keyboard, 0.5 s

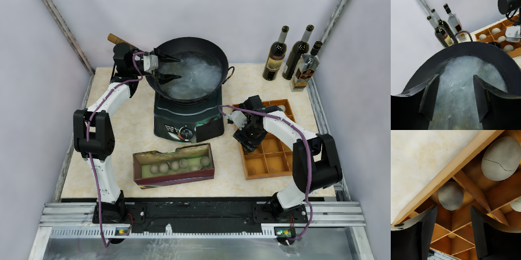R 199 910 423, -17 98 14, 62 0 78, 53. L -93 674 637, 100 -1 5, 5 47 -88, 57. Camera 959, -3 88 48, 100 4 0

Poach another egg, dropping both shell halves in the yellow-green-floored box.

R> d1 f6 x1
